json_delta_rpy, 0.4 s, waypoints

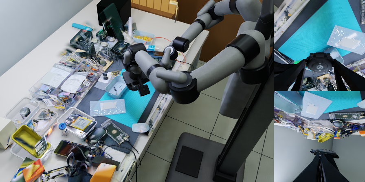R 411 99 169, 62 58 -53, -73 67 -13, 3. L 428 139 171, 10 -14 -98, 70 72 -3, 49. Camera 117 905 1068, 24 -62 -75, -93 -37 1

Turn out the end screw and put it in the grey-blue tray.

{"right": {"position": {"x": 2.4, "y": -7.4, "z": -2.6}, "rotation": {"roll": -0.7, "pitch": 0.0, "yaw": -1.0}, "grip": 0.00}, "left": {"position": {"x": 0.2, "y": 2.3, "z": 0.0}, "rotation": {"roll": 0.3, "pitch": -0.4, "yaw": 0.0}, "grip": 0.07}}
